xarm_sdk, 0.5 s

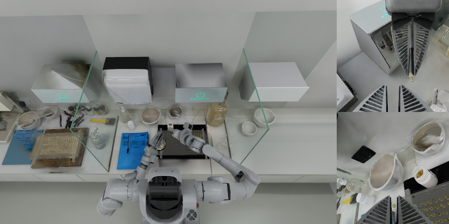R 523 -10 147, 64 50 -58, -5 -73 -68, 9. L 482 64 135, 82 -46 35, -8 -69 -72, 19. Camera -196 -36 1421, 56 3 -83, 1 -100 -3
right.set_servo_cartesian([523.0, -9.8, 147.0, -130.4, -26.4, -31.5])
right.set_gripper_position(64)
left.set_servo_cartesian([481.9, 63.5, 134.9, -64.1, -37.3, -135.6])
left.set_gripper_position(136)

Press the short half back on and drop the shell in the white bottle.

right.set_servo_cartesian([546.5, -23.1, 128.6, -144.8, -37.6, -10.6])
right.set_gripper_position(61)
left.set_servo_cartesian([461.2, 72.6, 135.1, -64.8, -37.4, -135.9])
left.set_gripper_position(137)
